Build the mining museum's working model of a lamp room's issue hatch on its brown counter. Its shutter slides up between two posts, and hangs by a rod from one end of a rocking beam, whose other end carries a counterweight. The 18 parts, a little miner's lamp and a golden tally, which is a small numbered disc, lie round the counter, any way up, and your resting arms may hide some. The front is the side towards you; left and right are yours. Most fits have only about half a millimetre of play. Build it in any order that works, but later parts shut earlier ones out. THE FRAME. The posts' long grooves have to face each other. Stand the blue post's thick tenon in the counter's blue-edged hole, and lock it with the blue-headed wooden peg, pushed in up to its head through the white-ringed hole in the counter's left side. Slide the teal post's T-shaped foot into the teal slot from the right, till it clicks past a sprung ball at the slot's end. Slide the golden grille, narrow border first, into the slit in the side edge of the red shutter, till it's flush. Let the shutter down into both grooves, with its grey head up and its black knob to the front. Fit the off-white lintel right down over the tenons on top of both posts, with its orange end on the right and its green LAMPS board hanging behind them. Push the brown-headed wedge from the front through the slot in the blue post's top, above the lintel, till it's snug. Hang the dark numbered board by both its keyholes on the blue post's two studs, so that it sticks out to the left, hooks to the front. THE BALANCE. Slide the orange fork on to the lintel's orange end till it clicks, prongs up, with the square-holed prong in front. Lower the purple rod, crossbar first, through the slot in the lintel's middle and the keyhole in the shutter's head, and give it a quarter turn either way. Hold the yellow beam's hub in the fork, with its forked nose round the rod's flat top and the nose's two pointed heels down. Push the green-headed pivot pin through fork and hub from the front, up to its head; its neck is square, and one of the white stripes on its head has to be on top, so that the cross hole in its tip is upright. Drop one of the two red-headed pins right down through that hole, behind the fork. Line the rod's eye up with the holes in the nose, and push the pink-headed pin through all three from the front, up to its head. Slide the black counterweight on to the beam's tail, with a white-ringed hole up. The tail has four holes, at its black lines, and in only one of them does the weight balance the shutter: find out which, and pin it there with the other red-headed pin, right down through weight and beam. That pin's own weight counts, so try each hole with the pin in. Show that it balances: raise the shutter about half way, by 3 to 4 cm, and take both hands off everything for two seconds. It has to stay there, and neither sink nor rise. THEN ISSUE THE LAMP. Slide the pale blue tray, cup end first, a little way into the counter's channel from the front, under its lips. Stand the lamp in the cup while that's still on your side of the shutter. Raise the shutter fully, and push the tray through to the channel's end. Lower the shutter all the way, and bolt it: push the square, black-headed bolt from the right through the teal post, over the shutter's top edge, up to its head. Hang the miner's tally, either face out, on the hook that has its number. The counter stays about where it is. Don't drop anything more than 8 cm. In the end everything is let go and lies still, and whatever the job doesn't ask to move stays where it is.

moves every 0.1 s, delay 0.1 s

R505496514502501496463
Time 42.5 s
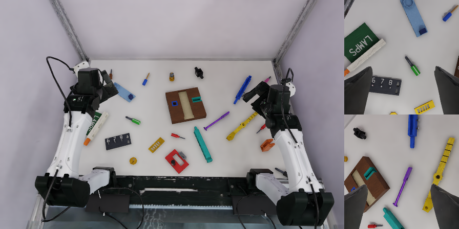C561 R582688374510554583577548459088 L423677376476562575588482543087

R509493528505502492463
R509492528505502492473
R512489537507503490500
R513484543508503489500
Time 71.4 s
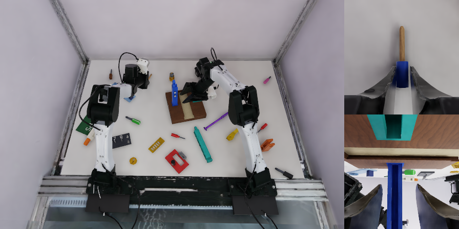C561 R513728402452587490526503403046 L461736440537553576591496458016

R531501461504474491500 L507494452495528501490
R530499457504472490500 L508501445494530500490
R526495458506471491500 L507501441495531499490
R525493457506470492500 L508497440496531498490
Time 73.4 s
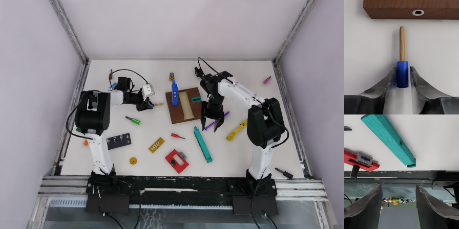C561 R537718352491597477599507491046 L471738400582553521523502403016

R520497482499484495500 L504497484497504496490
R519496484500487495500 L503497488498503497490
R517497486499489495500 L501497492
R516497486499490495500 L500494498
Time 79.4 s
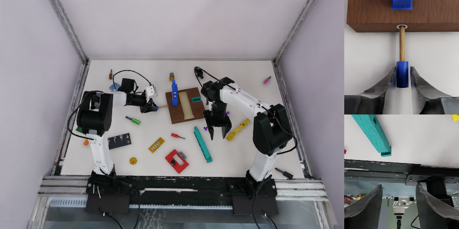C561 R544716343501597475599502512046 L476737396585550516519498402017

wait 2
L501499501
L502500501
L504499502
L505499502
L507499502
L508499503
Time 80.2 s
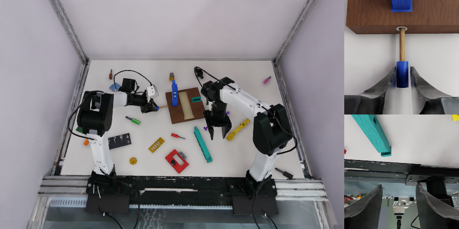C561 R544716343501597475599502512046 L477737396585550516520498402017

L508499503
L509499503
L508499502
L507499502
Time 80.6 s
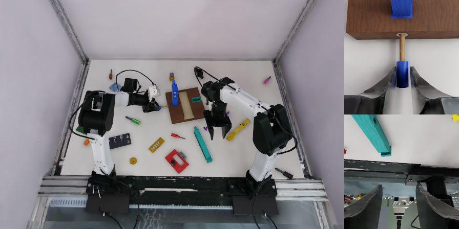C561 R544716343501597475599502512046 L480737397585550516519498402017

L508499502
L509500503
L508500503
L508499503
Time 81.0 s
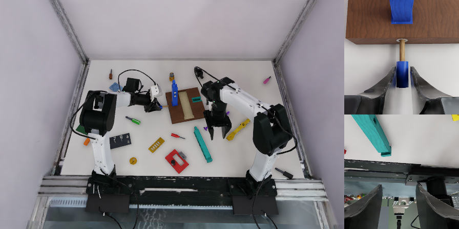C561 R544716343501597475599502512046 L482737397585550516519498402017

L508499502
L507499502
L508499503
L509499503
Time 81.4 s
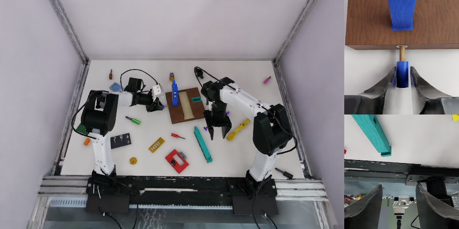C561 R544716343501597475599502512046 L484737398585550516519498402017

L508500503
L508499503
L509499503
L507499503
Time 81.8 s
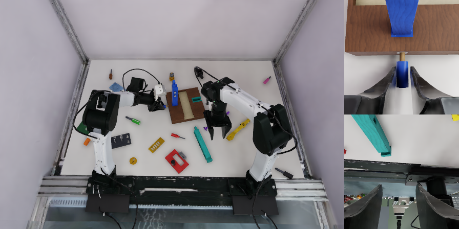C561 R544716343501597475599502512046 L486737398585550516519498402017

L508499503
L508499503
L508499503
L507498502
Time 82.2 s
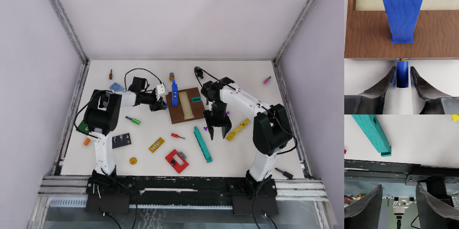C561 R544716343501597475599502512046 L489737399585550516519498402017

L507497502501500499490
L505497501
L505497501
L504497501
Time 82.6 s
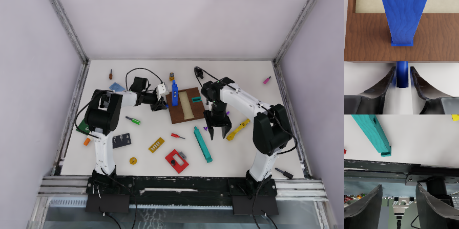C561 R544716343501597475599502512046 L489737399585550516520497402017

L504497501
L504497502
L504497502
L504497501
L504497502
R491511501503497501500 L504497501
R481521502505493503500 L504497501
R478528496504490502500 L504497501
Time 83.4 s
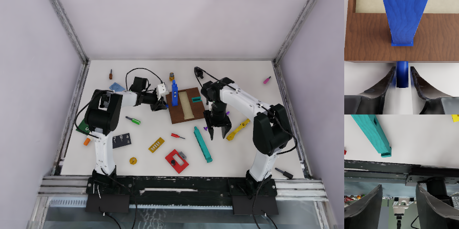C561 R544717343501597476599502513046 L489737399585550516520496402017

R478528492503490501500 L504497502
R483526491501491500500 L504497502
R487523492500494500500 L504497501
R490518495500496500500 L504497502
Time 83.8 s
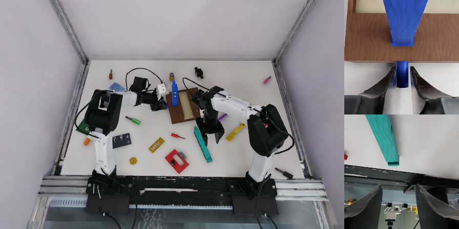C561 R538724339503597478597503525046 L489737399585550516520496402017

R492514495500496500500 L504497502
R494512495500497499500 L504497502
R496511494499497499500 L504497502
R497511494499497498500 L504497501
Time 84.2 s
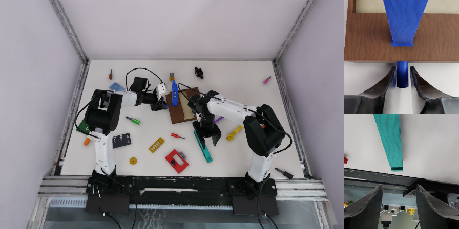C561 R536728337503598478596503529046 L489737399585550516520496402017

R497510494498498498500 L504497502
R497510493498497498500 L504497501
R498509494 L504497501
R499507496 L504497502
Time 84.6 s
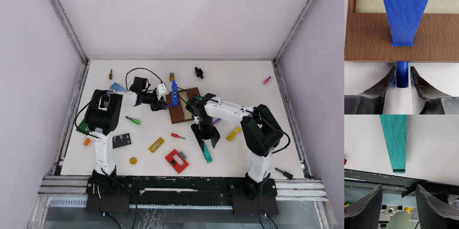C561 R535730335505597477595503532046 L489737399585550516520496402017

R499505498 L504497501
R499504500 L504497501
R499504500 L504497502
R499504499 L504497501
R499503499 L504497501
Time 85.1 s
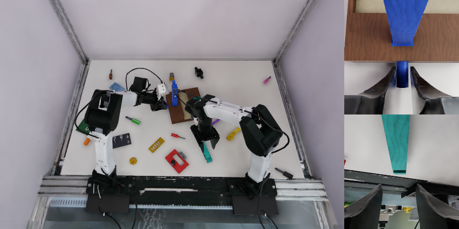C561 R535731335506597477595502533046 L489737399585550516520496402017

L504497502
L504497502
L504497501
L504497501
R498510502502500501500 L504497502
R495519504503500502500 L504497501
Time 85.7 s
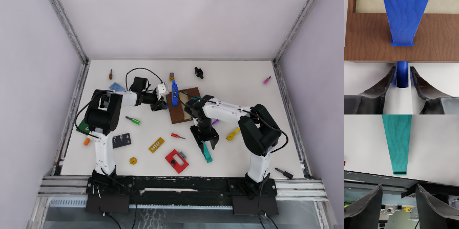C561 R535731335506597476594502533046 L489737399585550516521496402017

R495521504503500503500 L504497501
R496521502 L504497502
R498518501502500501500 L504497501
R499516500 L504497501
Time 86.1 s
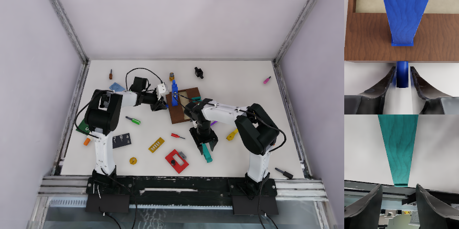C561 R534738335505597478594503533046 L489737399585550516521496402017

R499514500 L504497502
R500510500 L504497501
R500508500500500500500 L504497501
R501508499 L504497502
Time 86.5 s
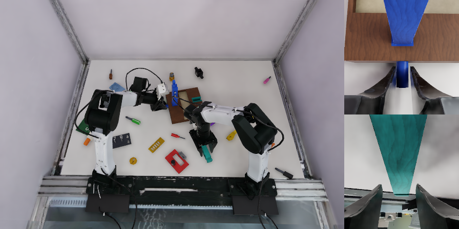C561 R534741334505597478594503533046 L489737399585550516521496402017

R502509497499500499500 L504497502
R503509496 L504497501
R502505497 L504497502
R501503499 L504497501502502499490
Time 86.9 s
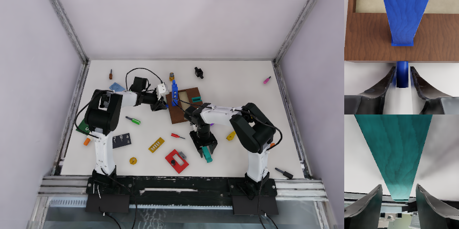C561 R535744333506597477594502533046 L489737399585550516521496402017

L504497501
L504497502502502499490
L504497502502502499490
L504497501
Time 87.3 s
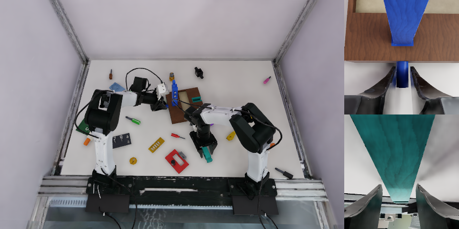C561 R535744333506597477594502533046 L489737399585550516521496402017

L504497502
L504497502
L504497501502502499490
L504497502
R500500500500500500460 L504497502
R500500500500500500460 L504497502502502499490
R500500500500500500467 L504497501
R500500500500500500477 L504497501
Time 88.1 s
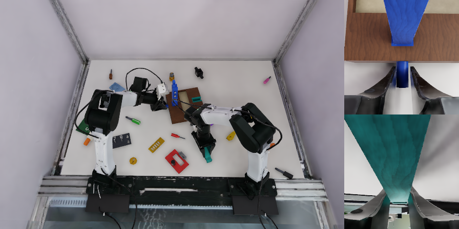C561 R535744333506597477594502533024 L489737399585550516521496402017

R500500500500500500477 L504497501
R500500500500500500477 L504497502
L504497501
L504497501
L504497502502502499490
L504497502
R501492501 L504497501
R501483502501499499490 L504497501
R497474514507498504490 L504497502
R493466527514497509490 L504497502
R490466540522496514490 L504497501
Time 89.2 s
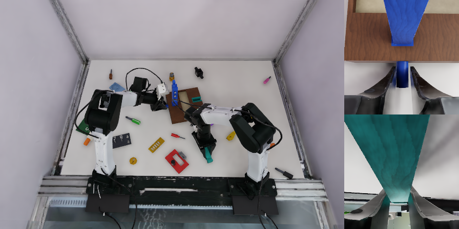C561 R536743333507597477594501533024 L489737399585550516521496402017

R490469547527496516490 L504497501
R493475551530496516490 L504497501
R496480550530496514490 L504497502
R499481549530496513490 L504497502502502499490
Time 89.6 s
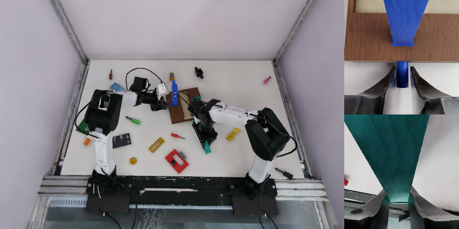C561 R534735342494600497593507536024 L489737399585550516521496402017

R498477552531497513490 L504497501
R498472554533498512490 L504497501
R498467555534498512490 L504497501
R500463554535499511490 L504497501
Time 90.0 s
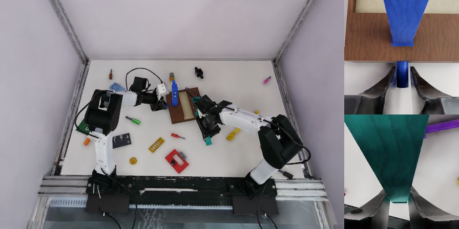C561 R535732352484597520592507539024 L489737399585550516521496402017

R501459554535499511490 L504497501
R504455553536500510490 L504497502502502499490
R505452553536501509490 L504497502
R507448551537502508490 L504497501502502499490
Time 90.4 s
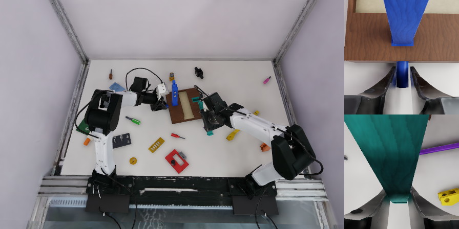C561 R537725362477587543591505540024 L489737399585550516521496402017

R509444549538503508490 L504497501
R512441547538504508490 L504497501
R514437545539505508490 L504497501
R516433543539506507490 L504497501
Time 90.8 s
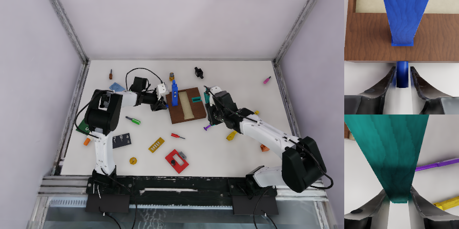C561 R541716371474572564592499539024 L489737399585550516521496402017

R518431540539507507490 L504497501
R520429536540508507490 L504497502
R522428533540508507490 L504497502502502499490
R522434532540508508490 L504497501
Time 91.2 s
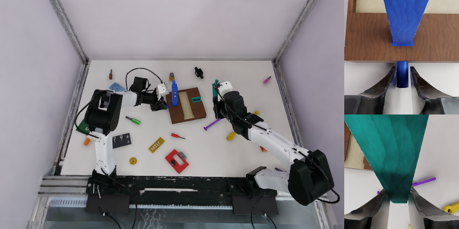C561 R547704379475548584595493532024 L489737399585550516521496402017

R522438532540508509490 L504497501502502499490
R513459536532507507490 L504497502
R504475539525505505490 L504497501502502499490
R495487543519503504490 L504497501
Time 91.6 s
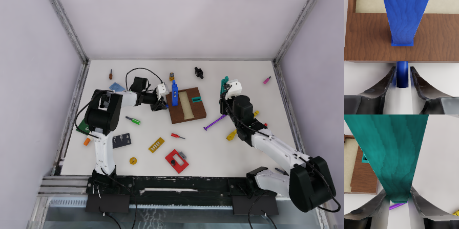C561 R552700385478530593596491525024 L489737399585550516521496402017

R496489536515503503490 L504497502502502499490
R496490535514503503490 L504497501502502499490
R494488536515502504490 L504497502502502499490
R491492542515502504490 L504497501
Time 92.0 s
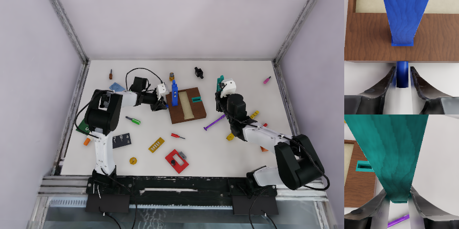C561 R549710394479529593597491524024 L489737399585550516521496402017

R493486537515502503490 L504497501502502499490
R491481537516502504490 L504497501
R489477539518502505490 L504497501502502499490
R487484543517502505490 L504497501502502499490
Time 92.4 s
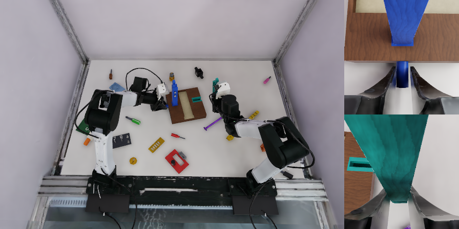C561 R547720398480532592596490525024 L489737399585550516521496402017

R489485537515502504490 L504497501502502499490
R492489532514502503490 L504497501502502499490
R493485529514503503490 L504497501502502499490
R493486529514503503490 L504497502
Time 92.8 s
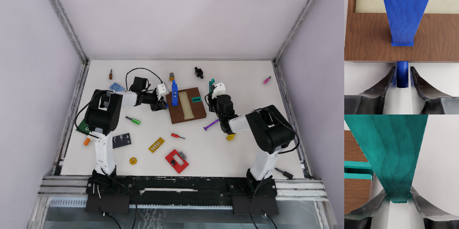C561 R545729404480533592596490524024 L489737399585550516521496402017

R494488527512503503490 L504497501502502499490
R495484526512503503490 L504497501
R495477524513502504490 L504497501502502499490
R492478519512502503490 L504497501502502499490
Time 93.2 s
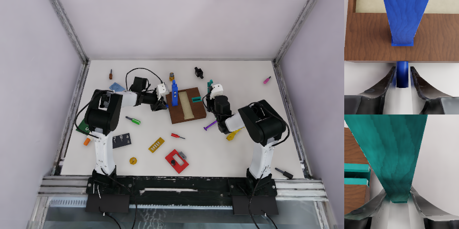C561 R544734407482532593597489523024 L489737399585550516521496402017

R490479515510501502490 L504497501502502499490
R489481514509501502490 L504497501
R487482513509500502490 L504497502502502499490
R487483512508500502490 L504497501502502499490
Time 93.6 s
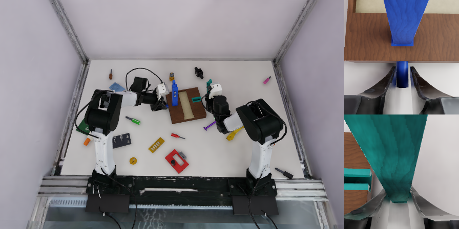C561 R543734408482530594597489522024 L489737399585550516521496402017

R486484511508499502490 L504497501
R486485511507499502490 L504497501
R488485511507499502490 L504497501502502499490
R491485510506499502490 L504497501502502499490
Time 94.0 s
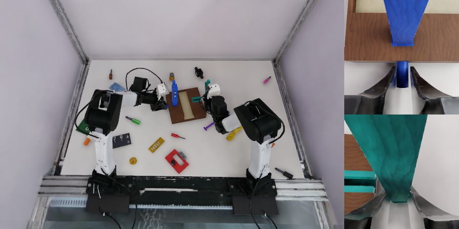C561 R541734409482529594597488522024 L489737399585550516521496402017

R493485510506499502490 L504497501
R493485510506499502490 L504497501502502499490
R493485510506499502490 L504497501502502499490
R493485509506499502490 L504497501
R495486508506500502490 L504497501502502499490
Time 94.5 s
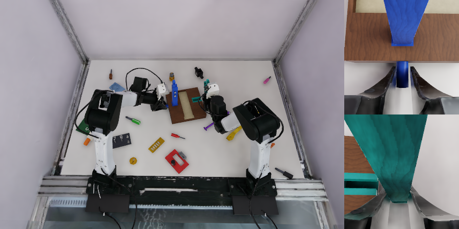C561 R540734409482529594597488522024 L489737399585550516521496402017

R497486506505500502490 L504497501502502499490
R498489505504500502490 L504497502502502499490
R500492503503500501490 L504497502502502499490
R500495502 L504497501502502499490
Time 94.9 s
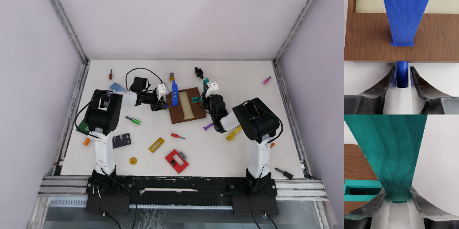C561 R539732411481525595597489522024 L489737399585550516521496402017

R501496501 L504497501
R501498501 L504497501
L504497501
L504497501502502499490
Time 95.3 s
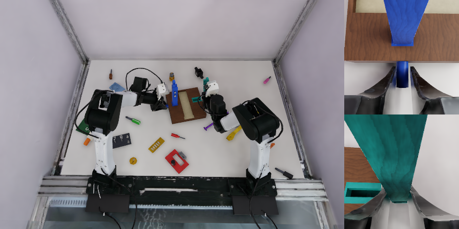C561 R539731411481524595597489522024 L489737399585550516521496402017

R497499499 L504497501
R494499498 L504497502502502499490
R492498498 L504497501502502499490
R491497497 L504497501502502499490
R494498497 L504497501502502499490
L504497501
R503501499499503500490 L504497502502502499490
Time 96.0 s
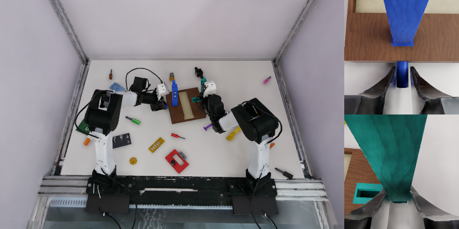C561 R535730410478523595596489525024 L489737399585550516521496402017

R504501500499503501490 L504497501502502499490
R504501500499503501490 L504497501502502499490
R503501499 L504497501502502499490
R503501499 L504497501502502499490
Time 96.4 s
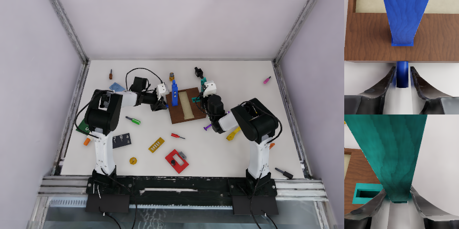C561 R536730411480523595597489523024 L489737399585550516521496402017

L504497501502502499490
L504497502502502499490
L504497501502502499490
L504497502502502499490
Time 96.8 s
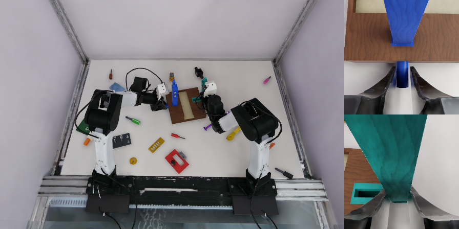C561 R537731410481524595597489522024 L489737399585550516521496402017

L504497501502502499490
L504497502502502499490
R499498499 L504497501
R498498499 L504497501502502499490
R499498499 L504497501502502499490
R498497499 L504497501
R499497500 L504497501502502499490
R499497499 L504497501
R499496500 L504497501
R499497500 L504497501
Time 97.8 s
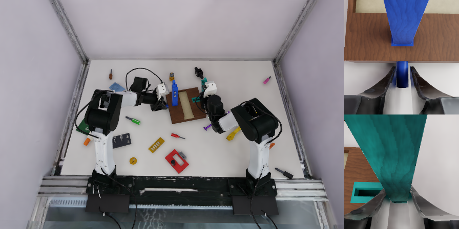C561 R536731410481524595597489522024 L489737399585550516521496402017

R499498500 L504497501
L504497501
L504497501502502499490
L504497501
L504497501502502499490
R499500500 L504497501
R498500499 L504497501
R497500499 L504497501502502499490
R496500499 L504497501
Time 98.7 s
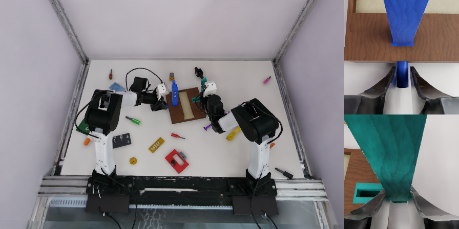C561 R536730410481524595597489522024 L489737399585550516521496402017

R496500499 L504497501
R496500500 L504497501502502499490
R497500500 L504497501502502499490
R498500501 L504497501
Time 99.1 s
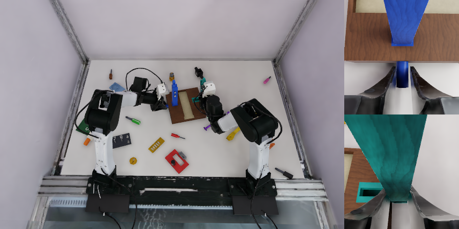C561 R535730410481524595597489522024 L489737399585550516521496402017

R498500501 L504497501502502499490
R498500501 L504497501502502499490
R498500501 L504497501502502499490
R498500501 L504497501502502499490
R498500501 L504497501502502499490
R498500501 L504497501502502499490
L504497501502502499490
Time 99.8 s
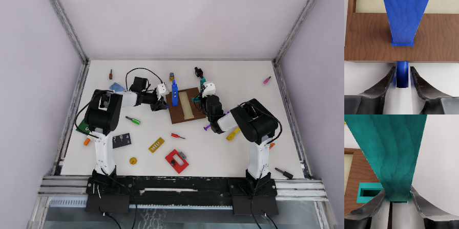C561 R535730410481524595597489522024 L489737399585550516521496402017

L504497502502502499490
L504497501502502499490
R501501500 L504497501502502499490
R503502501 L504497501502502499490
R503503501 L504497501502502499490
R502504501 L504497501502502499490
R500504500499500503490 L504497501502502499490
